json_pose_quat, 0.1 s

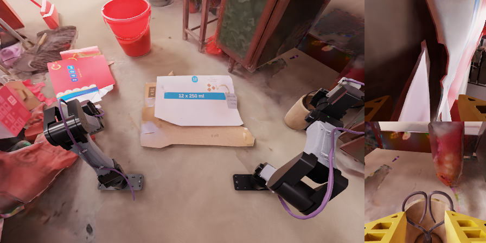R 287 -563 277, 72 -63 -28, -66 -75 0, 32. L 373 545 50, 68 57 -46, 37 28 89, 58. Camera -125 19 770, 51 1 -86, 1 -100 -1
{"right": {"position": [0.287, -0.563, 0.277], "rotation": [0.211, 0.749, -0.285, 0.560], "gripper": 0.032}, "left": {"position": [0.373, 0.545, 0.050], "rotation": [0.210, 0.372, 0.770, 0.474], "gripper": 0.058}}

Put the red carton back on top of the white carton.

{"right": {"rotation": [0.210, 0.750, -0.285, 0.559]}, "left": {"gripper": 0.054}}
